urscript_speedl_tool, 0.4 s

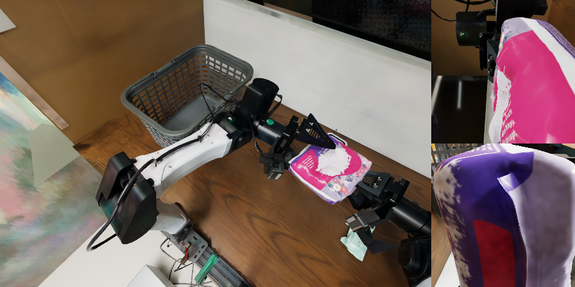R 288 420 202, -70 2 71, -3 -100 1, 33. L 222 394 233, 84 9 -54, -10 99 1, 97. Camera 755, 0 83 56, 100 0 0

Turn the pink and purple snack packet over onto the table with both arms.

speedl(in_tool([0.007, 0.010, 0.001, -0.03, 0.20, 0.02]), a=5) # right
rq_move(212) # right
speedl(in_tool([-0.021, -0.015, 0.010, 0.20, 0.22, 0.27]), a=5) # left
rq_move(1) # left
